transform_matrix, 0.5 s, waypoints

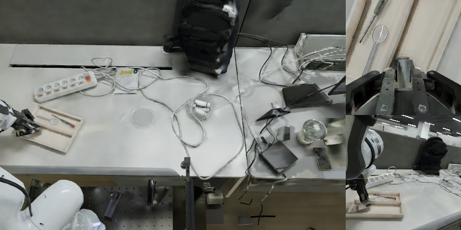R 429 285 40, 3 -32 -95, -100 -5 -1, 21. Camera -40 -352 1150, 44 -1 -90, 0 -100 1
matrix: 0.040 -0.999 0.029 0.429 -0.946 -0.047 -0.322 0.285 0.323 -0.014 -0.946 0.040; gripper: 0.021

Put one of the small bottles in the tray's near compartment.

matrix: 0.042 -0.999 0.013 0.422 -0.949 -0.044 -0.312 0.289 0.313 0.000 -0.950 0.033; gripper: 0.012
